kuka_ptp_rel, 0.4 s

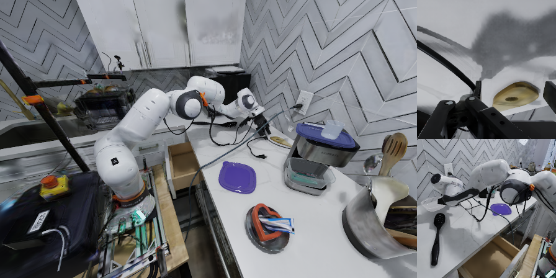R joints 15 50 -9 -64 -38 123 91, 827 7 17, 29 -57 -77, 88 47 -1, 74. Camera 157 -478 515, 35 74 -57, 90 -44 -2

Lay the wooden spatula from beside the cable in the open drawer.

PTP_REL {A1 -1.11, A2 1.89, A3 0.10, A4 4.23, A5 1.11, A6 -1.23, A7 -2.38}
GRIP(73.5)
